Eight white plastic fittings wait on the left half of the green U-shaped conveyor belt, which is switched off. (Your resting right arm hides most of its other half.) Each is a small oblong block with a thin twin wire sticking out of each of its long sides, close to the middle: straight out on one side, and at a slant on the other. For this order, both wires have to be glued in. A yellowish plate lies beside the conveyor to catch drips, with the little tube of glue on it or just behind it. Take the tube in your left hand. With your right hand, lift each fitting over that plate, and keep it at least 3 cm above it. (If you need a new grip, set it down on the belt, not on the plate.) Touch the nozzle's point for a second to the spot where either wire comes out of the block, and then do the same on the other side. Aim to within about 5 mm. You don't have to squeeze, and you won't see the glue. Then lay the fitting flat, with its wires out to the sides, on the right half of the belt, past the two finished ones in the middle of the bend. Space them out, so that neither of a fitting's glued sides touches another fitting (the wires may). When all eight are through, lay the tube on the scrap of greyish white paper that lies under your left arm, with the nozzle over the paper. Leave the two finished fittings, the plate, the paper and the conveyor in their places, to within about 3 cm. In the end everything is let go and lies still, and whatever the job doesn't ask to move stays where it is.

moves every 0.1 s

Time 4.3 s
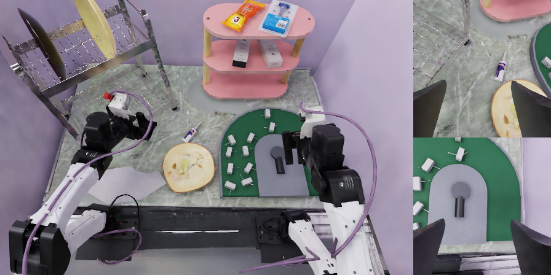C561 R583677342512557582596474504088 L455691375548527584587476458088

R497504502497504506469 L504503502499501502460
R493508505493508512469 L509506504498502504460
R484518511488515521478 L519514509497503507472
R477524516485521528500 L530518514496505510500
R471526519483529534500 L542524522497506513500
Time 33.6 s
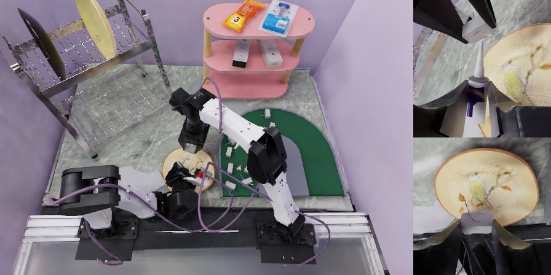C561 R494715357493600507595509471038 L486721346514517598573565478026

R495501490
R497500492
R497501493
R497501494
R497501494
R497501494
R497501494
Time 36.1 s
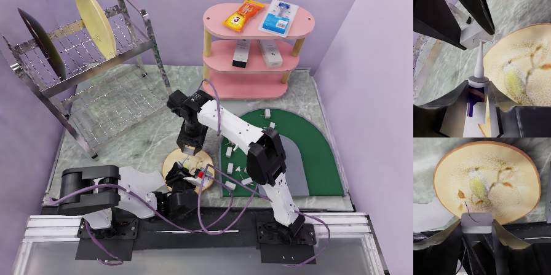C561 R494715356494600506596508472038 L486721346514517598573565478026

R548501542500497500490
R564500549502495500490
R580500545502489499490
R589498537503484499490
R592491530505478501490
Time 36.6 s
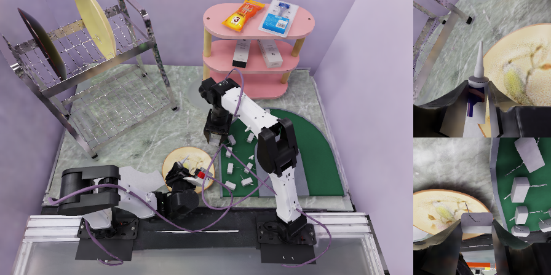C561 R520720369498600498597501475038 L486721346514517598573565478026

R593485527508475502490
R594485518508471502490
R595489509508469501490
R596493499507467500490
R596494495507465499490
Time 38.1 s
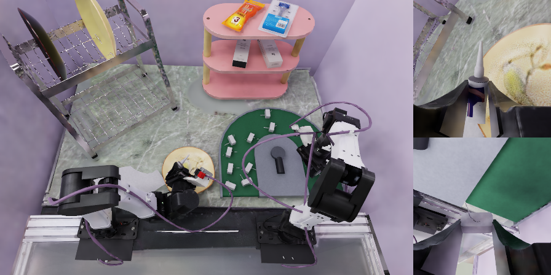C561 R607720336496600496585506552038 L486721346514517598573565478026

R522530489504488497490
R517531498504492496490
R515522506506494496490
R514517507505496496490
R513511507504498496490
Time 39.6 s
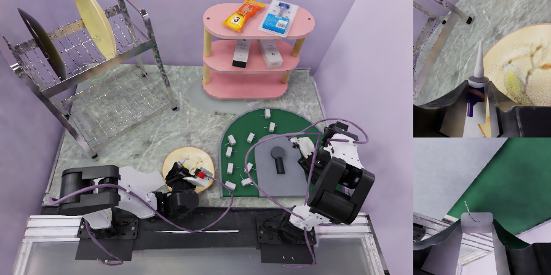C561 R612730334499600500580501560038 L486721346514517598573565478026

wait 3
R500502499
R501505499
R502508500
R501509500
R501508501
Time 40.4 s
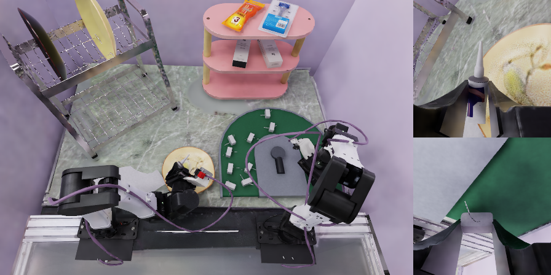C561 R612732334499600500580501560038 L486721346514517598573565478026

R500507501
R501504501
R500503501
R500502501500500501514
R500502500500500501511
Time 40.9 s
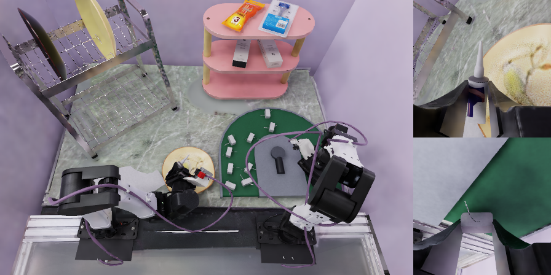C561 R612733334499600500580500560044 L486721346514517598573565478026

R499502500499500501511
hold
hold
hold
R499494501
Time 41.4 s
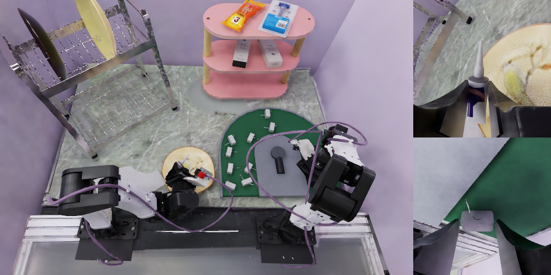C561 R612734334499600499580501560049 L486721346514517598573565478026

R499488501
R498474502
R497459503
R482450512502502499507
R465448516502504499507
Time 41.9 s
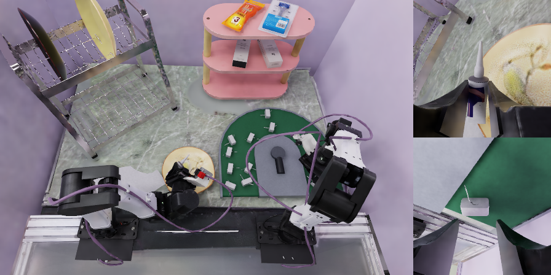C561 R611725336499600500580501560053 L486721346514517598573565478026

R443463517500506500505
R433477516498510501500
R430488510497514500500
R430490508498517500500
R431492504499519499500
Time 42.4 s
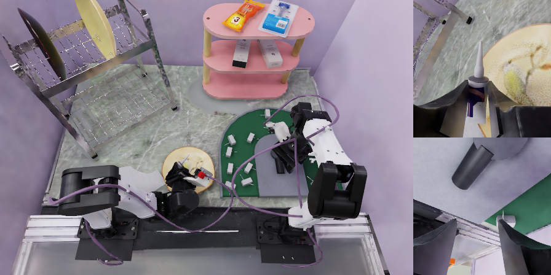C561 R586719343499600499580502560056 L486721346514517598573565478026

R431493500499520499500
R431493491500520498500
R432493486500520498500
R437495480501519498500
R442497478501519498500
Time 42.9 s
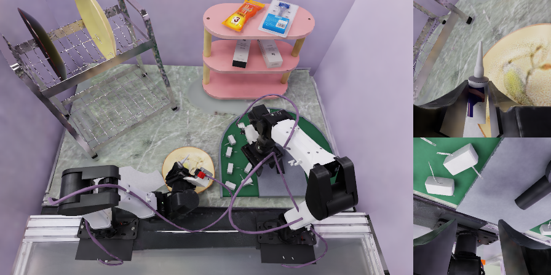C561 R559719338500600497586502550056 L486721346514517598573565478026

R455504484501517498500
R465512489501515499500
R478515497502512499500
R486516501502509499500
R492511502502506499500
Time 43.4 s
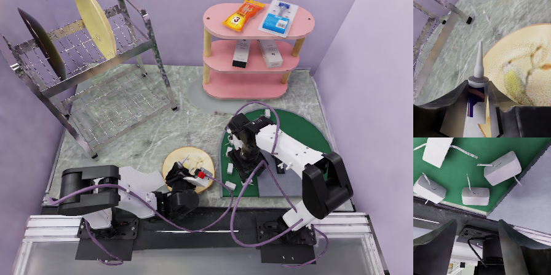C561 R548723334501600495591501541056 L486721346514517598573565478026

R494506503502505499500
R497502502502504499500
R498501501502503499500
hold
hold
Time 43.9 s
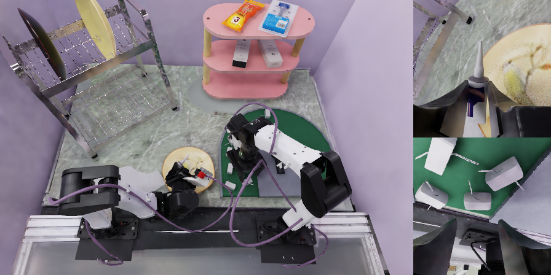C561 R547724335501600496592501539056 L486721346514517598573565478026

hold
hold
hold
hold
hold
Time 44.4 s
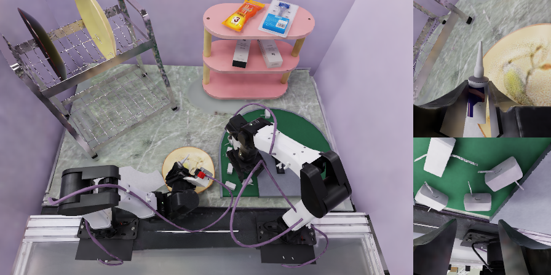C561 R547725335502600497593499537056 L486721346514517598573565478026

hold
R500503499
R500506498
R500512498
R500516499
R499517501
R498517502
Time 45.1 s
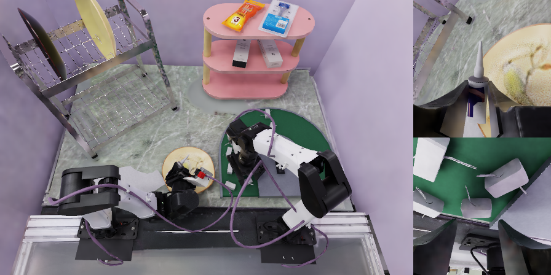C561 R548729333503600497593499538056 L486721346514517598573565478026

R498514504
R498513504
R498509503
R498507503
R499504502
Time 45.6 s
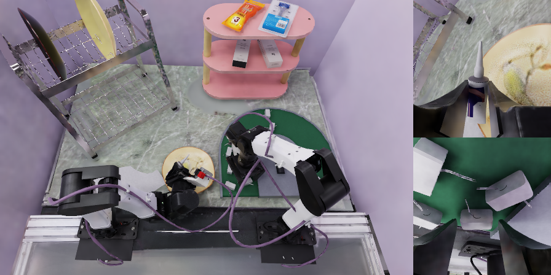C561 R547733334502600498593499538056 L486721346514517598573565478026

R499503502
R500502501
R500502500
hold
hold
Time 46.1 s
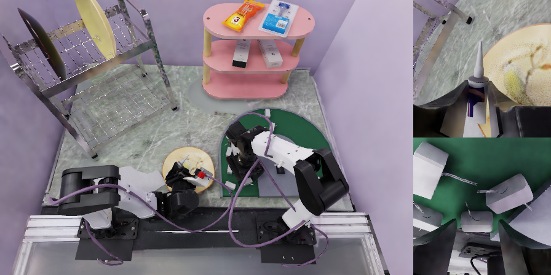C561 R547734334502600498593499538056 L486721346514517598573565478026

hold
hold
hold
hold
R500500500500500500460
R500500500500500500460
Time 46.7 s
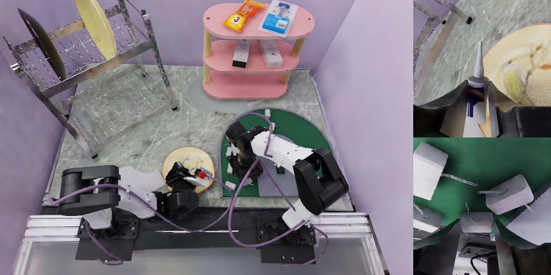C561 R547734334502600498593499538041 L486721346514517598573565478026

R500500500500501500460
R500500500500500500463
R500500500500500500463
R500500500500500500463
R500496500
R500491500
R500480499
R500468500500498500490
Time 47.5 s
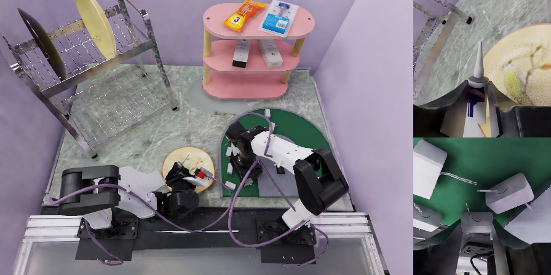C561 R547733333503600496593499538038 L486721346514517598573565478026

R490455507500488501490
R480446515501478502490
R462453526502463502490
R452467531500453501490
R447483535498444499490
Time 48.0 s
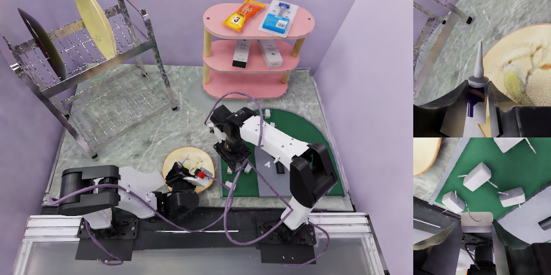C561 R534719344500600501576500565038 L486721346514517598573565478026

R446488537499439499490
R449487537500436500490
R451485535501434501490
R454486528502436501490
R457488522502439500490
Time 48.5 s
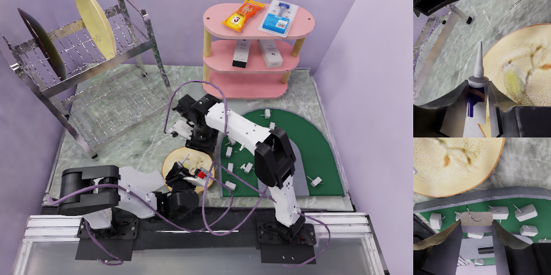C561 R513718360499600502515498599038 L486721346514517598573565478026

R462490507502447500490
R464490497503454500490
R473491488502469500490
R477490486502480501490
R484491491502490501490
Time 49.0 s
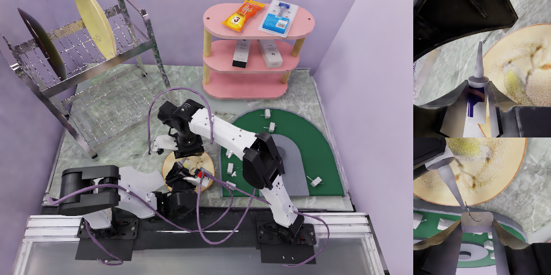C561 R501717358498600503473496596038 L486721346514517598573565478026

R488492494502494502490
R492492499501496502490
R494492500501497502490
R495492501501497502490
R495492502501498502490
R495493502501498502490
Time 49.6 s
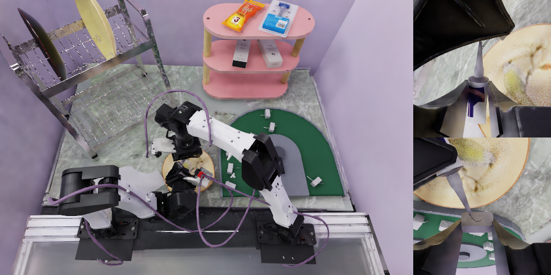C561 R499717357497600504471496596038 L486721346514517598573565478026

R495492502501497502490
R497494501
R499496500
R500498498
R500498499
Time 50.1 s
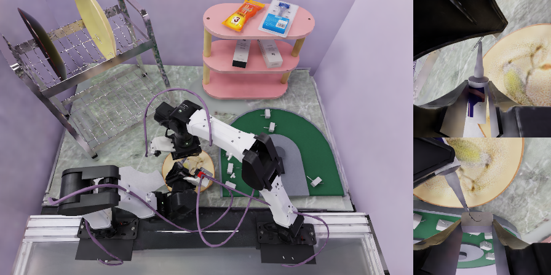C561 R498716358496600505469494595038 L486721346514517598573565478026

hold
hold
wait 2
R497500498
R494500496501499501490
R491501494501498501490
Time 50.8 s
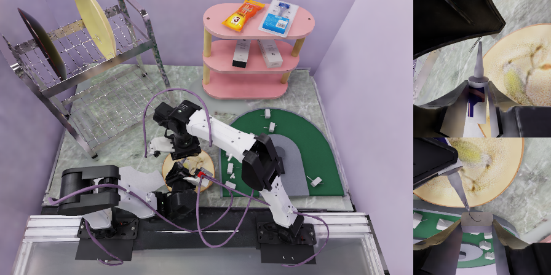C561 R498715357496600505467494594038 L486721346514517598573565478026

R490501493501497501490
R491501494
R493501496
R495501499
R496501500
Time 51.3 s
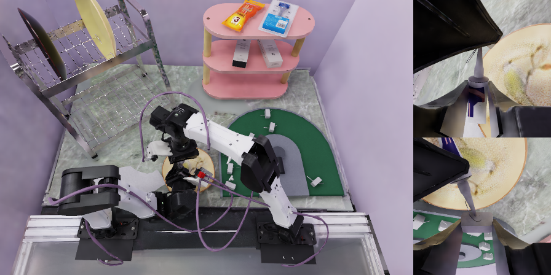C561 R496715355496600505464494593038 L485721346513517598573565478026

R496501500
R496502500
R496502500
R497501500
R497501500
R497501500
R497501500
R497501500
R497500500
R497500500
R497500500
R498500500
R498500500
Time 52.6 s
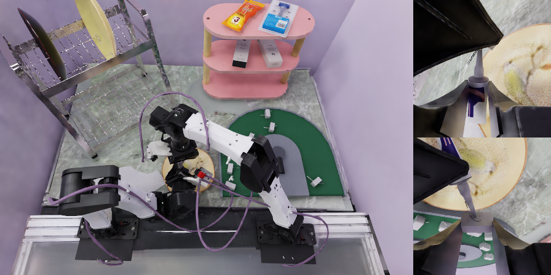C561 R495715355496600505465494594038 L485721346513517598573565479026

R498500500
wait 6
R503500506500502501490
R507500511500505502490
R513500516499518503490
R519500520499531503490
R523501520497552505490
R529501517495569504490
R527501512493580505490
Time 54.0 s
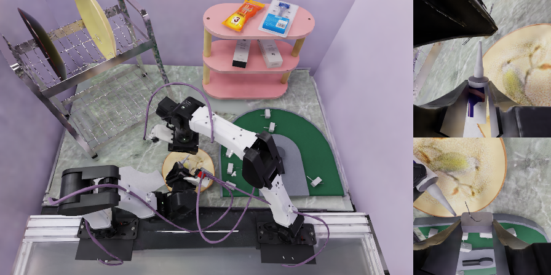C561 R498716360491599508511493599038 L486721346514518597573565477026

R524501508492585505490
R516501506491586505490
R512500506491587506490
R507500507490586506490
R503499510490586506490
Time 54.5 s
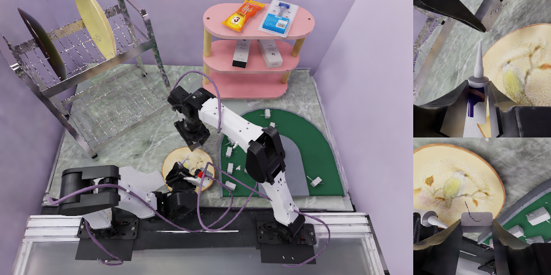C561 R499716362489599510589505546038 L486721346514518597573565477026

R500499508491579505490
R498499507491572504490
R498500502492555501490
R500500498493542499490
R502501494495526497490
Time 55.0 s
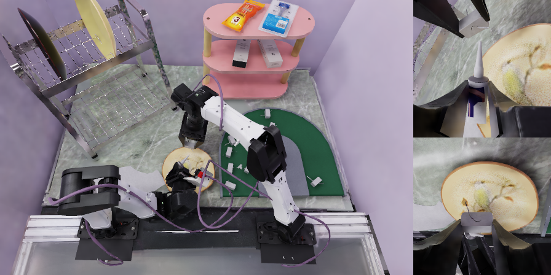C561 R493715362488599510597514478038 L486721346514518597573565477026

R504502490496514496490
R508502491496507495490
R511502493497504494490
R514502496497503494490
R516502498498503494490
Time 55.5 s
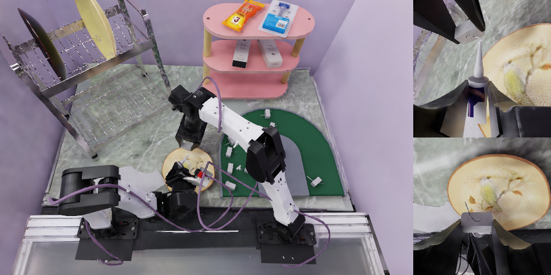C561 R491715361488599509594514470038 L486721346514517598573565478026

R516502498498503494490
R516502498498502494490
R516502498498502494490
R513502499498501495490
R510501499499501496490
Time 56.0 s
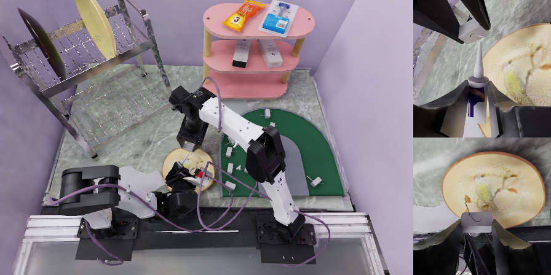C561 R493715359491599507595511470038 L486721346514517598573565478026

R506501501
R504501503
R502500503
R501500503
R500500502
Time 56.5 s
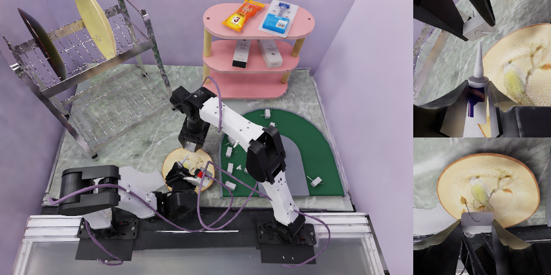C561 R494715359493600507595509469038 L486721346514517598573565478026

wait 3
R498500496500499500490
R497501492499498499490
R496501488499497498490
R495501485498496498490
R495501485498497498490
R494501485499496498490
R495500488499497499490
